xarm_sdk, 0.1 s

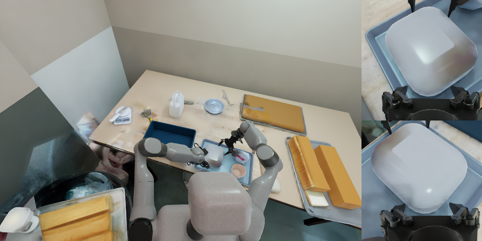R 575 -304 42, -13 43 -89, 92 38 4, 89. L 474 -150 43, 29 -35 -89, -81 -58 -4, 89. Camera -73 71 1213, 64 -3 -77, -2 -100 2
right.set_servo_cartesian([575.4, -303.6, 42.2, 177.2, -26.7, 113.5])
right.set_gripper_position(850)
left.set_servo_cartesian([473.6, -150.4, 42.8, -177.5, -26.9, -55.6])
left.set_gripper_position(850)

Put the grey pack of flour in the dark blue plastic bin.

right.set_servo_cartesian([571.2, -300.1, 19.7, 177.5, -25.2, 113.8])
left.set_servo_cartesian([475.5, -153.1, 21.5, -177.4, -26.9, -55.8])
